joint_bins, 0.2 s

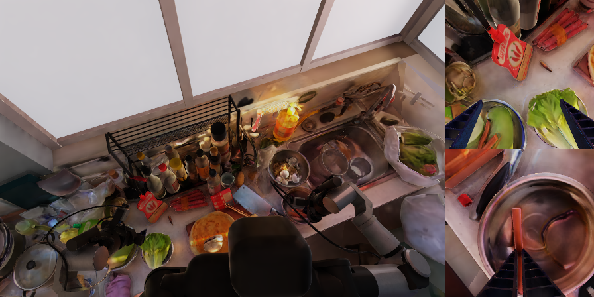R joints -7 -66 9 -118 -71 82 -137, 279 -310 81, 6 25 -97, 98 -21 1, 7. L joints 46 55 50 -132 88 67 114, 237 417 202, 51 -20 -84, -40 -92 -2, 103. Camera 40 55 1202, 46 -1 -89, -5 -100 -2

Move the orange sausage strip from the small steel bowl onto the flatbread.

127 128 129 127 128 128 129 0 128 128 128 128 128 128 128 255
